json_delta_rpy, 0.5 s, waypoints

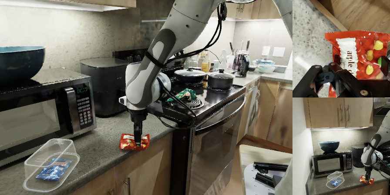R 551 -119 13, -2 0 -100, -38 93 0, 67. Camera 254 519 475, 36 -87 -34, -93 -38 0

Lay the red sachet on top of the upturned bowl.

{"arm": {"position": {"x": 0.2, "y": 3.4, "z": 8.5}, "rotation": {"roll": 0.4, "pitch": -1.0, "yaw": -0.6}, "grip": 0.00}}
